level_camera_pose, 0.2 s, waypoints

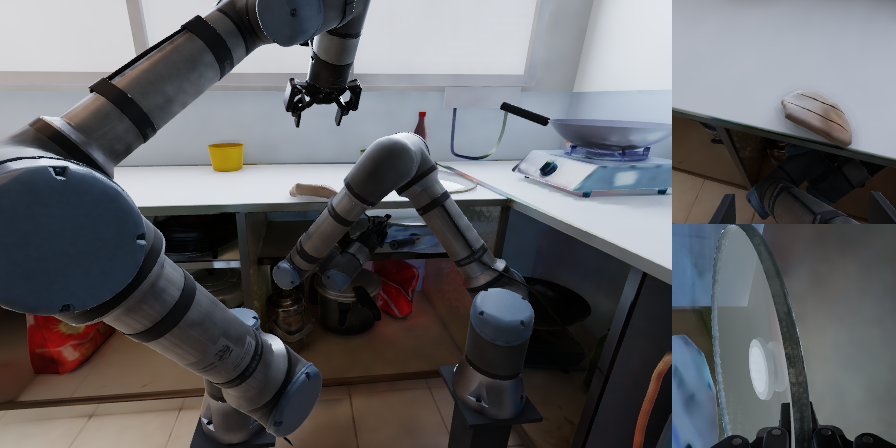R 178 389 1094, 59 -39 71, -26 -92 -29, 12. L -41 53 756, -22 76 61, 94 0 34, 88. Camera 935, 0 35 94, 100 0 0
R544597523559461571474408471012 L490513439478576561594500534088

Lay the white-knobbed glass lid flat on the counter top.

R542596519558462572476408470000 L490513439478577560594500534088
